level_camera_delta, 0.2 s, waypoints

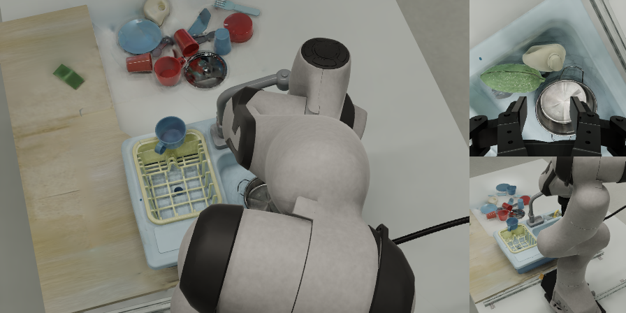R 118 1131 579, -3 100 -4, -31 -5 -95, 42. Camera 1294, 0 88 47, 100 0 0

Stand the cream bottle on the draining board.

R520489485501497490499
